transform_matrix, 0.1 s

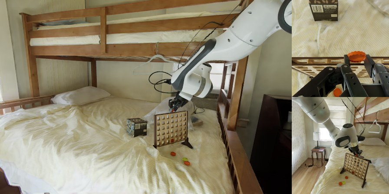R 682 -131 342, 55 -13 -83, -23 -97 -1, 30. Camera 164 592 594, 71 -67 -20, -68 -73 4
matrix: 0.802 -0.231 0.550 0.682 -0.195 -0.973 -0.125 -0.131 0.564 -0.007 -0.826 0.342; gripper: 0.030

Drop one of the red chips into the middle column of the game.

matrix: 0.798 -0.230 0.558 0.681 -0.187 -0.973 -0.134 -0.131 0.574 0.003 -0.819 0.341; gripper: 0.000
